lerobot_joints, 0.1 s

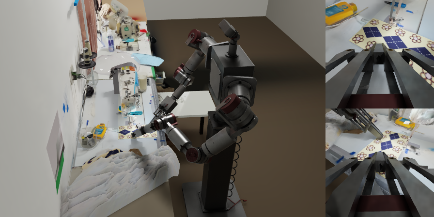R joints 120 -82 -128 -109 3 74 30, 388 -59 40, 70 44 -57, 54 -84 0, 0. L joints 45 88 -43 -73 -33 53 -2, 505 17 20, 37 -64 -68, -86 -51 0, 0. Camera 481 1561 1263, -8 -82 -56, -100 10 0
{"right_j1.pos": 120.1, "right_j2.pos": -81.8, "right_j3.pos": -127.6, "right_j4.pos": -108.8, "right_j5.pos": 2.9, "right_j6.pos": 73.6, "right_j7.pos": 30.1, "right_grip.pos": 0, "left_j1.pos": 44.8, "left_j2.pos": 88.3, "left_j3.pos": -43.1, "left_j4.pos": -72.9, "left_j5.pos": -33.5, "left_j6.pos": 52.6, "left_j7.pos": -2.5, "left_grip.pos": 0}

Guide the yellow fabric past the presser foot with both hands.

{"right_j1.pos": 120.1, "right_j2.pos": -81.9, "right_j3.pos": -127.8, "right_j4.pos": -108.3, "right_j5.pos": 2.6, "right_j6.pos": 73.4, "right_j7.pos": 30.3, "right_grip.pos": 0, "left_j1.pos": 45.4, "left_j2.pos": 88.9, "left_j3.pos": -42.9, "left_j4.pos": -73.2, "left_j5.pos": -31.4, "left_j6.pos": 52.7, "left_j7.pos": -4.5, "left_grip.pos": 0}
